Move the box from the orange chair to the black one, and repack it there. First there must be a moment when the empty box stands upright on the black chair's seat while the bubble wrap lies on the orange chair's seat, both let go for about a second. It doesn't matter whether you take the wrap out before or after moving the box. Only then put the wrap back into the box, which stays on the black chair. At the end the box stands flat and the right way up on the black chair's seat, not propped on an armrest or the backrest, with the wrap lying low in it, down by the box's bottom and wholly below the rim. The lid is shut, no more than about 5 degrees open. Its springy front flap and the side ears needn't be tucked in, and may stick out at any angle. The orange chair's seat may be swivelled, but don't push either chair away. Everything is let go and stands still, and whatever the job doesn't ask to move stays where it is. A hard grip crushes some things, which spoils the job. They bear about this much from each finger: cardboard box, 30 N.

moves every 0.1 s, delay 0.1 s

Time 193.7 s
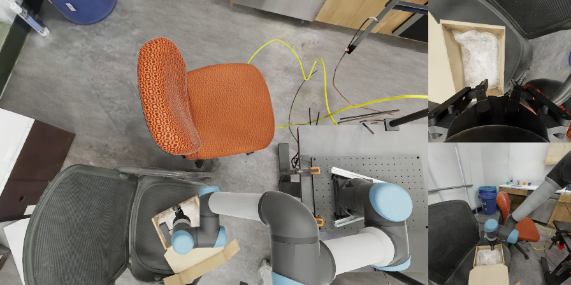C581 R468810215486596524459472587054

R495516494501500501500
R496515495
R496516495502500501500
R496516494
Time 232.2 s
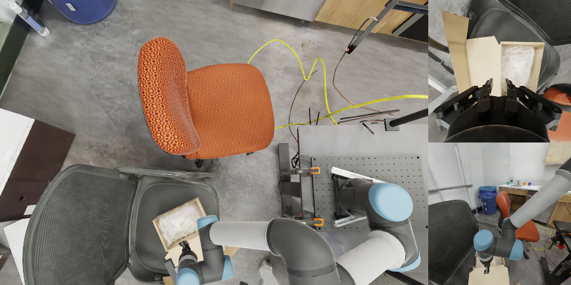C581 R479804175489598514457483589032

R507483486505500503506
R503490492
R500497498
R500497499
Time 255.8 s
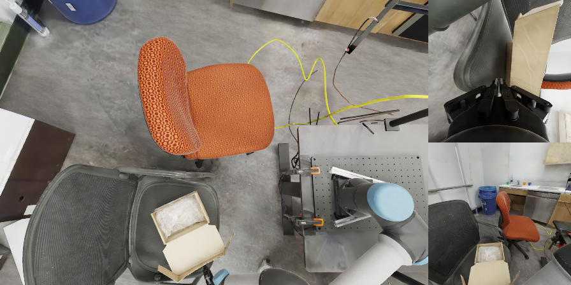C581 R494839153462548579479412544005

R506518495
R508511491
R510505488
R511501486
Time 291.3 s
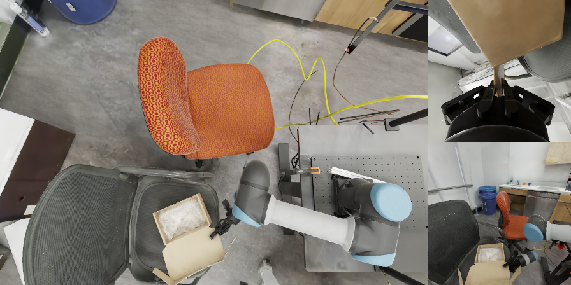C581 R503819186426482435518588456012

R499493501489500495500
R498494501491500496500
R498495501493499497500
R499497500496499498500
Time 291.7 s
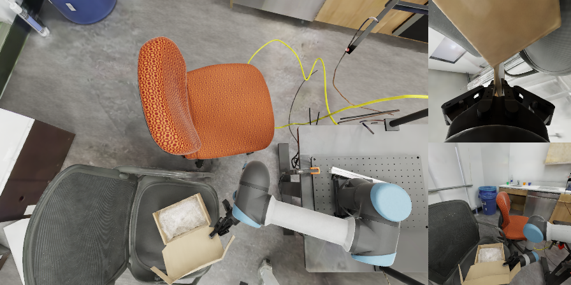C581 R503817187425478438523580445012

R500498499
R499498499
R499498499
R499498499
R499498499
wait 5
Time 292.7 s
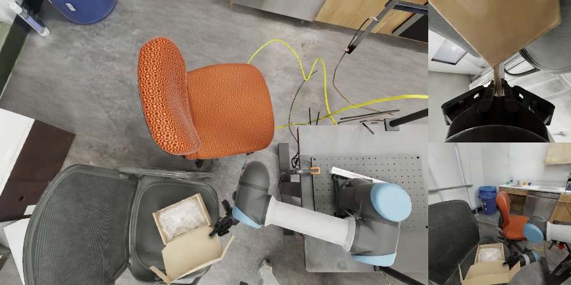C581 R502816187425478438524579443012

R500499501497500499500
R500498502495500498500
R499496503491500496500
R499496503489500495500
R498495504485499493500
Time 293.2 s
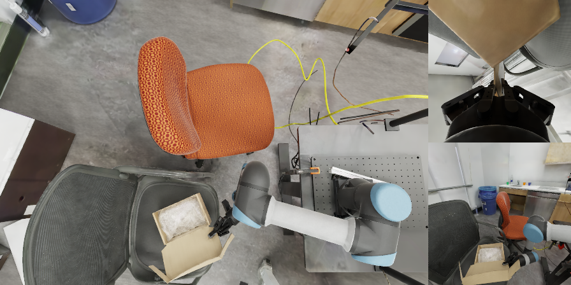C581 R502815188424476440527573437012

R498495506483499493500
R498495507481499492500
R498496507481500492500
R498497507481499491500
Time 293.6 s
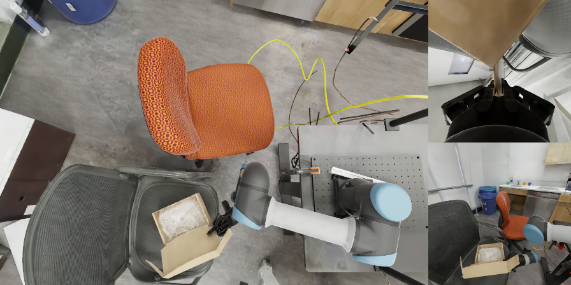C581 R501813190422471444533556424012

R498498507481499491500
R499498507481499491500
R499499508481499491500
R499500508481499491500
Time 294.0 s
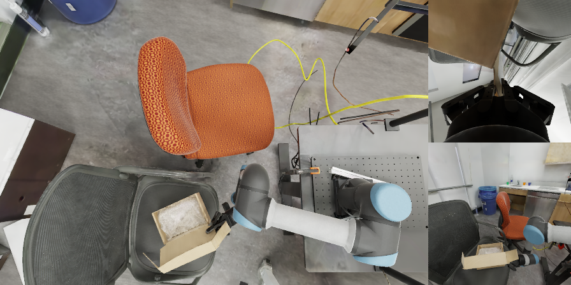C581 R500811193419467451539532414012

R498500508480499491500
R498500508481500491500
R498501509482499491500
R498503509483499491500
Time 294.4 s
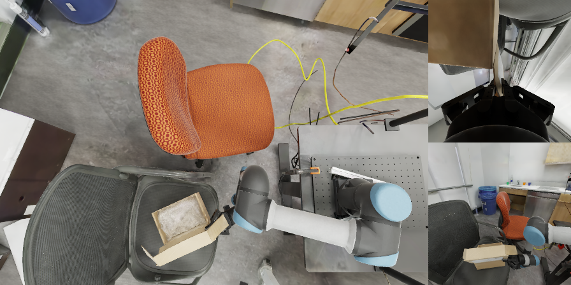C581 R498809196416465458542507410012

R497502509483499492500
R497502509483500492500
R498502509484500492500
R498503509484499492500
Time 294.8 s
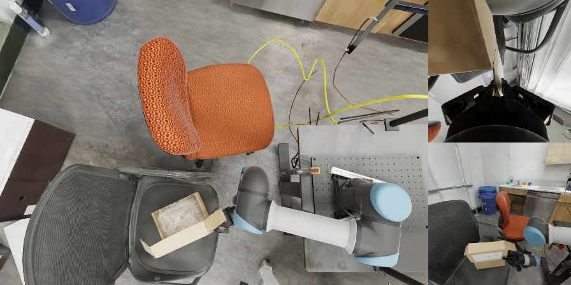C581 R497809199413466465542483411012

R497503509483499492500
R496503509483499492500
R496504509484500493500
R498503506490500495500
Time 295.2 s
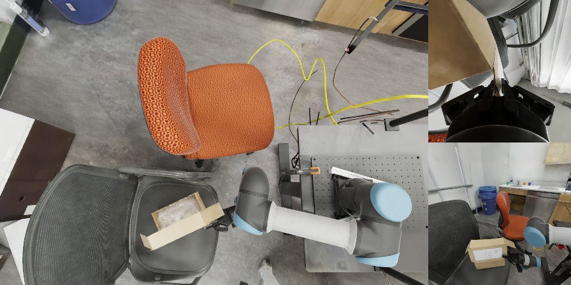C581 R496810202410468471541461417012

R498503505490500496500
R499504505491500495500
R497504506489500495500
R498504505490500495500
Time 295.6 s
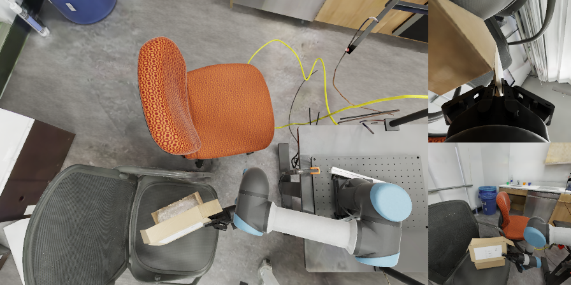C581 R495811204408470475538449423012

R498503504491499496500
R499503504492499496500
R499503504493499496500
R499502504495500497500
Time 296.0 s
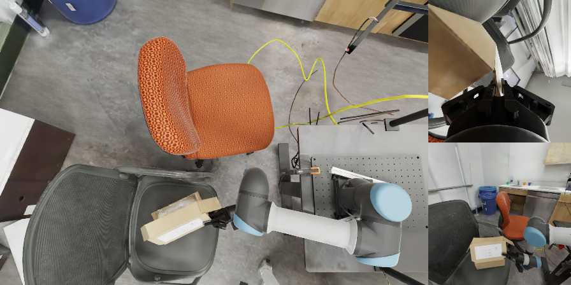C581 R494812205407472477536439430012

R499502504495500498500
R498502504495501498500
R498502504494500498500
R499503503495500498500
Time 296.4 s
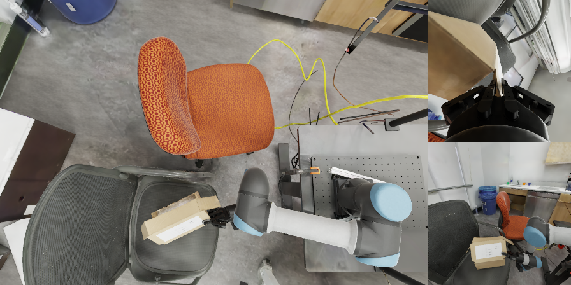C581 R493812206406474479534433434012

R500502503495500498500
R500503503496500498500
R500503503496500498500
R499503502496500498500
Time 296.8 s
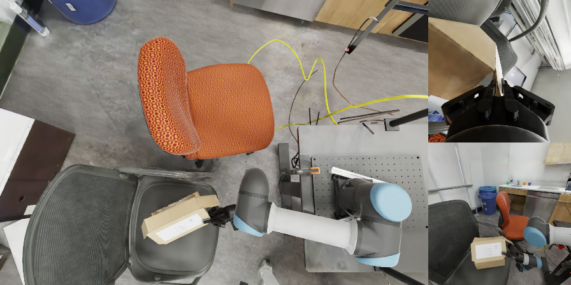C581 R493813207405475480532428438012

R499503503496500497500
R499503502495500497500
R500502502497500498500
R500502502496500499500
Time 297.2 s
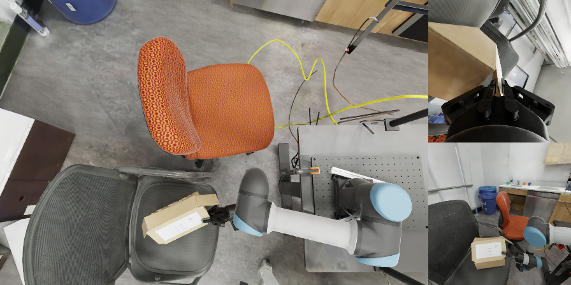C581 R493814208405477481530424442012

R500503503497500498500
R499503502497500498500
R500503502
hold
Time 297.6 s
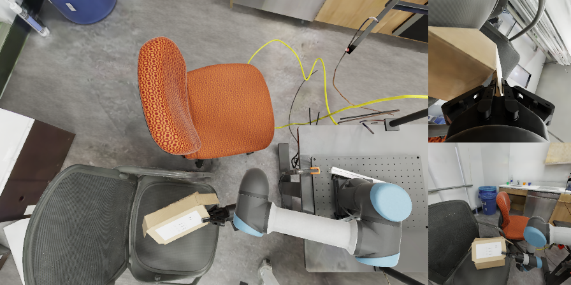C581 R493814208404478482529422445012

hold
hold
R500500501500500500505
R500500501500500500505
R500500501500500500505
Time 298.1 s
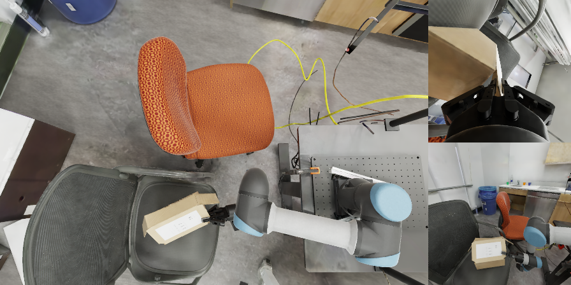C581 R493814208404478482529422445014

hold
hold
hold
hold
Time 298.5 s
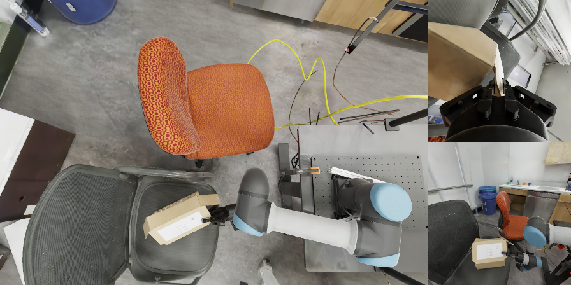C581 R493814208404478482529422445017

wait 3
R506502501499501502500
R512503502499502504500
R517504503498502505500
R512503501499501503500
R512504501499501503500
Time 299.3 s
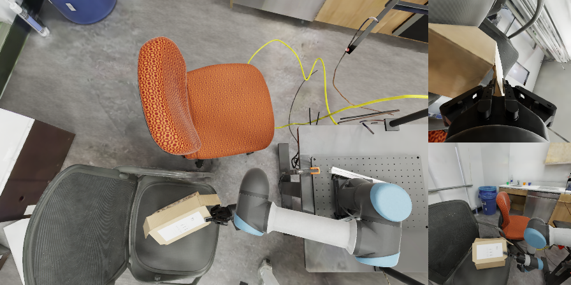C581 R496815209405473484531422445017

R513505502499502503500
R517506503499503504500
R514505502499502503500
R514505501499502503500
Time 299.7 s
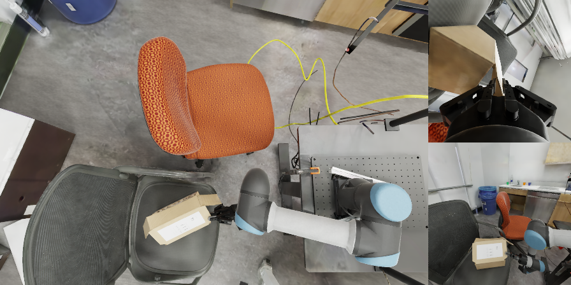C581 R501815210406469486533423446017

R515505501499502504500
R517506502498502504500
R512505501499501503500
R507503499
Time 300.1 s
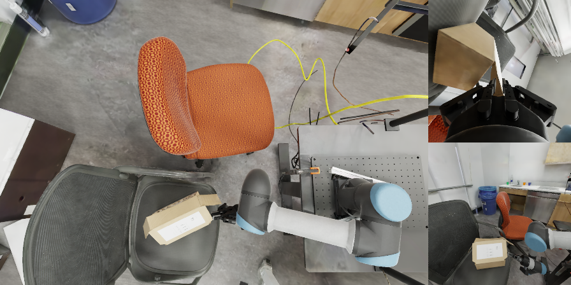C581 R506816211407464489536424446017

R503500498
R503491493500500502500
R503482488499499504500
R499472483499498506494
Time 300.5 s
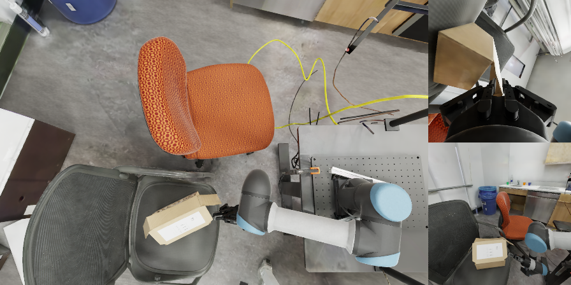C581 R507815210408463489537424446017

R495469483499498507494
R489476488500499504492
R486486494500499500500
R484494498501500497500
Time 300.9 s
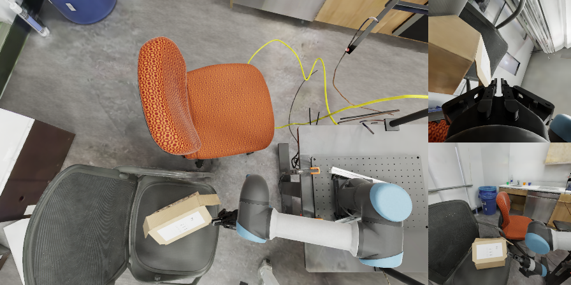C581 R505806206411457488542426448010

R484494498501500497500
R484494498
R484496502500500495500
R485499505500501493500
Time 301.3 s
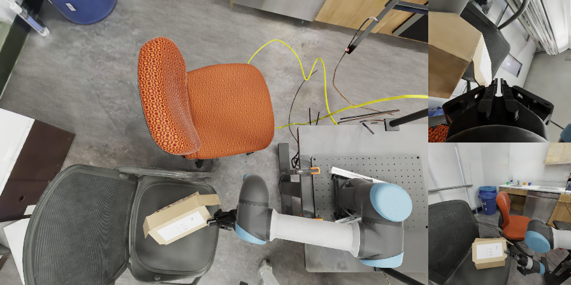C581 R499804205409460488540425447009

R487501506501501492500
R489503508501502492500
R490504511501502491500
R493504510500502492500
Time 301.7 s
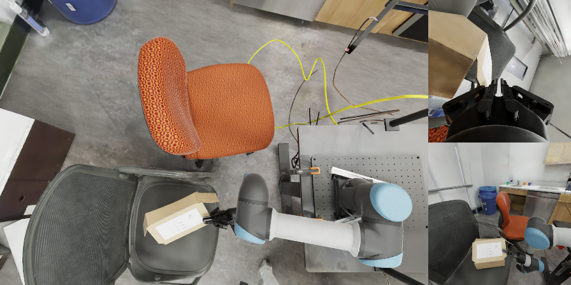C581 R495805208405470489531422446009

R493504510501502492500
R494506511501503491500
R494505511501503491500
R494505510500503491500
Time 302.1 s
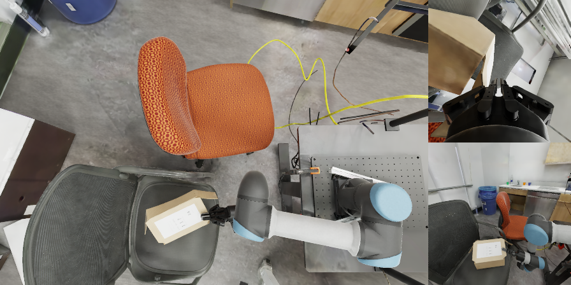C581 R493808212402480492521420444009

R494505509501502491500
R494506510501503491500
R495506509501502492500
R496506508500502492500
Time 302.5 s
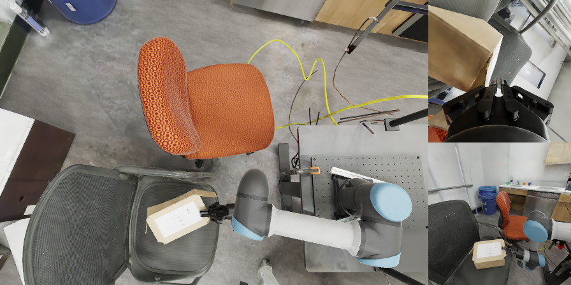C581 R491810215400491495510418443009

R496506507500502492500
R496505506501502493500
R497502504501501496500
R498502503501501496500
